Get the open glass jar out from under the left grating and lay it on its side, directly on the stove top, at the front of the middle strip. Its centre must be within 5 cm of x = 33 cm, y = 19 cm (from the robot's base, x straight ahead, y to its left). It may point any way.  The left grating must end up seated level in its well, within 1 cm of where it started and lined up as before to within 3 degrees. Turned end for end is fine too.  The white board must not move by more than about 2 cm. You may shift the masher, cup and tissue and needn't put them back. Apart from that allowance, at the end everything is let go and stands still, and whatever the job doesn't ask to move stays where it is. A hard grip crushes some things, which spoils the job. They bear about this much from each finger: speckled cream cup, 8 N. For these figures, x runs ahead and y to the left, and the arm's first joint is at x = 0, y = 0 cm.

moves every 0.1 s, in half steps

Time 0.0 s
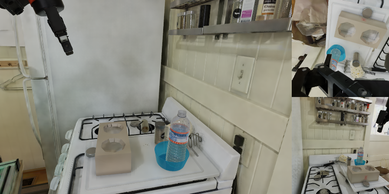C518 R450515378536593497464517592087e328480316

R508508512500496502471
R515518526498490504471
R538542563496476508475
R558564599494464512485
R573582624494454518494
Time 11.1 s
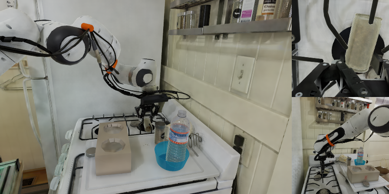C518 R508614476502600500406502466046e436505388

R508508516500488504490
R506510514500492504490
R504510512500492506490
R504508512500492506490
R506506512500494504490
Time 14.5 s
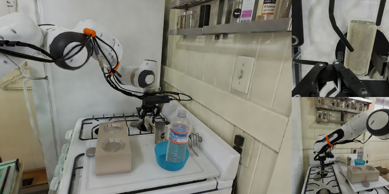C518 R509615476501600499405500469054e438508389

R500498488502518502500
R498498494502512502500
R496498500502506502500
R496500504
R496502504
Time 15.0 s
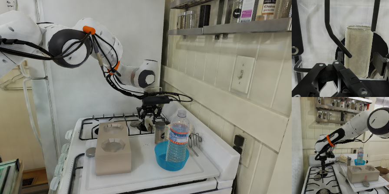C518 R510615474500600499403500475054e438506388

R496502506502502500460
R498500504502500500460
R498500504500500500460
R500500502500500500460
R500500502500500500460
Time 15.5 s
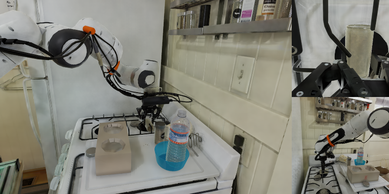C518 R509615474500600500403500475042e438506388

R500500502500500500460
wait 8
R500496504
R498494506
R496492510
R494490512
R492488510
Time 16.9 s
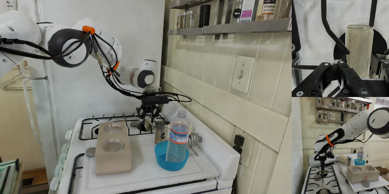C518 R508615476500600500403500475042e437506389

R490488508
R490488504
R488488500
R488488498
R488486494
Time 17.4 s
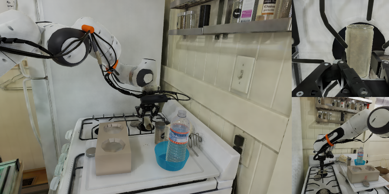C518 R507614477500600500403501475042e436506389

R490486494
R490486494
R492488494
R492492494
R492494492
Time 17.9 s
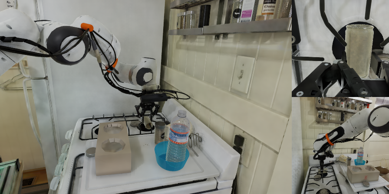C518 R507613477501600501403501475042e436505389

R492494492
R492494492
R492494494
R494496496
R496498496
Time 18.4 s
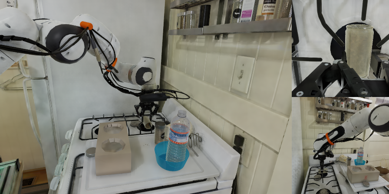C518 R506612476501600500403501475042e436504388

hold
hold
hold
hold
hold
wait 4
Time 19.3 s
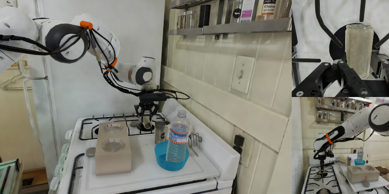C518 R506612476500600500403500475042e436503388

hold
R502496502
R502492502500502500490
R502488502
R502484502
R502482502
R502480502
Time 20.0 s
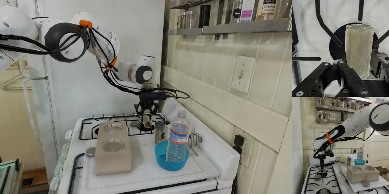C518 R506610476500600500403500476042e435502388

R502480502
R502480502
R502478502
R502476502
R502468502
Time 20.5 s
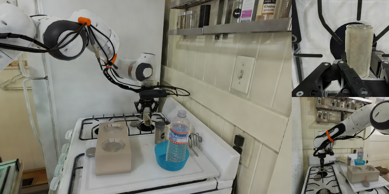C518 R506607476500600500403500476042e435501387

R500462502
R500454502
R498450502
R496452502
R494456502
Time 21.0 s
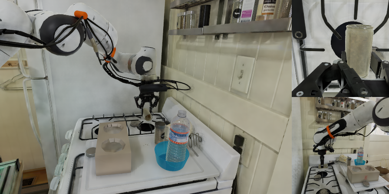C518 R506599476500600500403500476042e434498386

R496472502
R496486500
R498496500
hold
hold
hold
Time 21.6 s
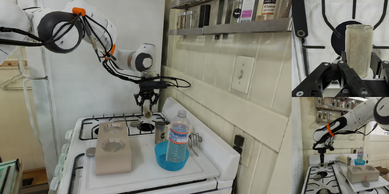C518 R505596476500600500403500476042e433496385

hold
hold
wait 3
R486496496
R472492493
R431484476
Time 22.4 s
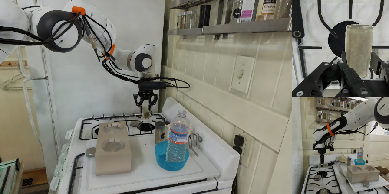C518 R503596475499600499403499476042e432494385

R397476460
R371472441
R358468423
R356470407
R359474397504500496490
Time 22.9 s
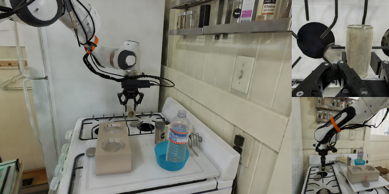C518 R482593468498600499403498476042e421479377

R363480391
R367484387
R371486385
R375488387504500496490
R379492387504500494490
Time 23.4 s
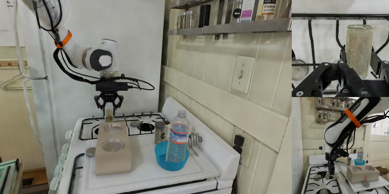C518 R457593449497600499403497477042e405465364

R385494387506498494490
R391500383506496494490
R399506380506496494490
R413518384506494492490
R427528390506494492490
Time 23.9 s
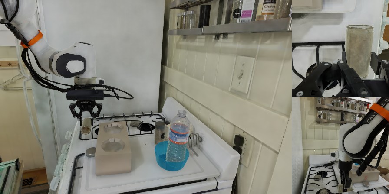C518 R439596430496600500402496479042e388458353

R452542411506492492490
R472552431506492494490
R493552462506492494490
R504552484506492496490
R512540504504492496490
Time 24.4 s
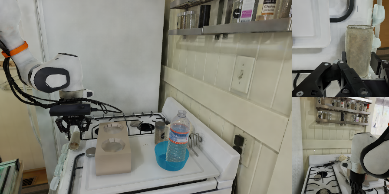C518 R431606414499600500402499479042e383457349

R516532514504492498490
R518520518504492498490
R516512518504492498490
R516504520502492498490
R514504518502492498490
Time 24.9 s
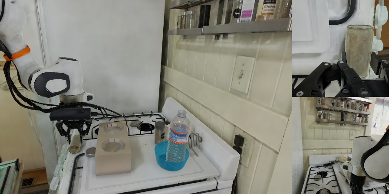C518 R431609414499600501402499479042e386458351

R514504518502492498490
R514504518502492498490
R512504516502494498490
R510504514
R506504508
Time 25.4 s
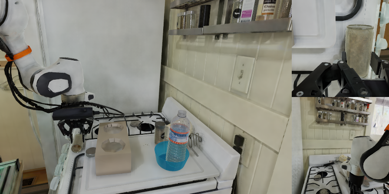C518 R433609416500600502403500477042e388458352

R502504502
hold
R498504496
R496504496
R496504496
R496504496
R496504496
R496504496
R496504496
R496504496
R496504496500500500517
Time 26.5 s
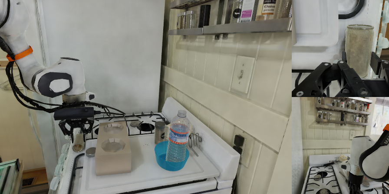C518 R434609417500600502403500476042e388458352

R496504496500500500517
R496504496500500500517
R498500498500500500511
R502494500
R504488500
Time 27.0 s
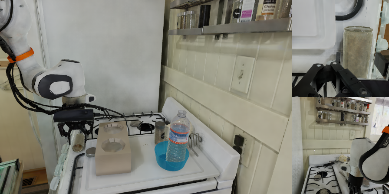C518 R433611416499600502403499476059e390458353

R504488502
R502488500
R502488500
R500490500
R498494498
R496498496
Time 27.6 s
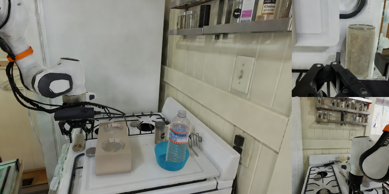C518 R434609417500600503403501476059e388458352

R494488494
R494478494
R494446496
R494416500
R494390502
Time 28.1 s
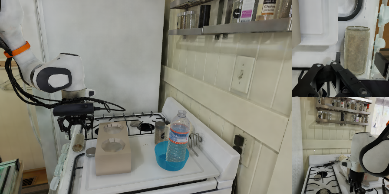C518 R434603416500600501403500476059e383457348

R494372506
R494382506
R494402506
R492438504
R492470506
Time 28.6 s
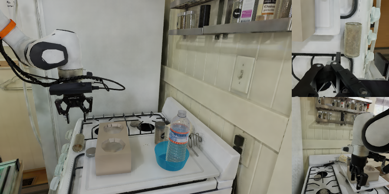C518 R434585415502600501403502476059e369458336

R492490508
R492502508500500506500
R492504508500500506500
R494504510500500506500
R494502510502500506500
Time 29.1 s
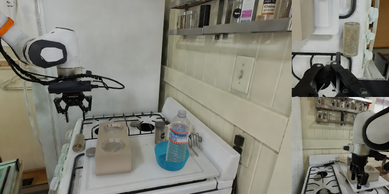C518 R433584415501600501403502476059e368458335

R498502510
R500502508
R502502506
R500502504
hold
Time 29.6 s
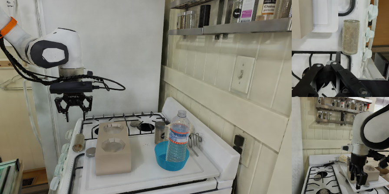C518 R433585416499600502403500476059e369458336

hold
hold
hold
hold
hold
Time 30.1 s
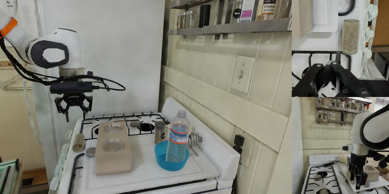C518 R433585417499600502403500475059e369457336

hold
hold
hold
hold
hold
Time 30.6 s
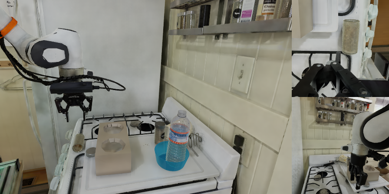C518 R433585417499600502403500475059e369457336

hold
hold
hold
hold
hold
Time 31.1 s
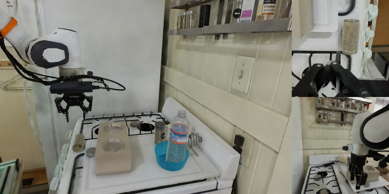C518 R433585417499600502403500475059e369457336

done
